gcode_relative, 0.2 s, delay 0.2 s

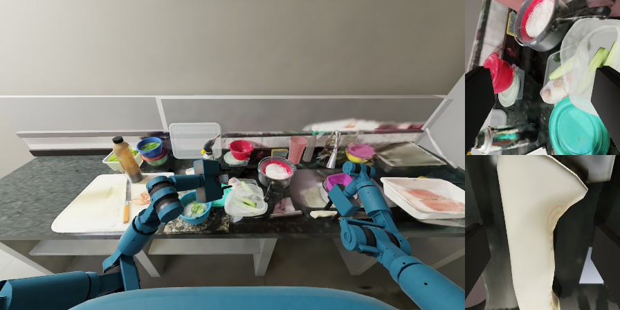R 563 -538 23, 0 17 -98, -100 -1 0, 62. L 531 13 306, 62 -59 -52, -70 -12 -71, 58. Base. Camera 57 3 763, 81 -2 -58, -1 -100 1

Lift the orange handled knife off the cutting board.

T1 G91 G1 X2.3 Y-0.5 Z47.8 A0.0 B-0.4 C-0.1 S61.4
T2 G91 G1 X0.0 Y0.0 Z0.0 A0.0 B0.0 C0.0 S58.5
M100 (base) 0.1 0.0 0.0
